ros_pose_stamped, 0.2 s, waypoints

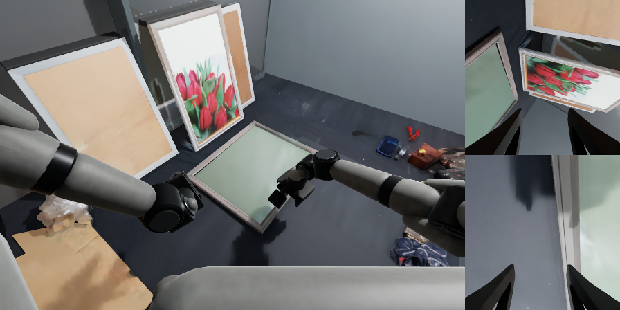R 501 -145 80, -2 -5 -100, 75 66 -5, 47. L 445 199 253, 87 25 -42, 28 44 85, 41. Base. Camera 64 60 750, 69 0 -72, 0 -100 0
right_pose: {position: {x: 0.5012, y: -0.1453, z: 0.0802}, orientation: {x: 0.410, y: 0.912, z: -0.027, w: 0.001}}
right_gripper: {position: 0.0469}
left_pose: {position: {x: 0.4448, y: 0.1989, z: 0.2532}, orientation: {x: 0.382, y: 0.751, z: 0.365, w: 0.397}}
left_gripper: {position: 0.0414}
base: {forward: 0.0000, left: 0.0000, turn_left: 0.000}

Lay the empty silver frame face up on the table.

right_pose: {position: {x: 0.5011, y: -0.1455, z: 0.0801}, orientation: {x: 0.410, y: 0.912, z: -0.027, w: 0.001}}
right_gripper: {position: 0.0476}
left_pose: {position: {x: 0.4446, y: 0.1991, z: 0.2531}, orientation: {x: 0.382, y: 0.751, z: 0.365, w: 0.396}}
left_gripper: {position: 0.0417}
base: {forward: 0.0054, left: -0.0083, turn_left: 0.015}
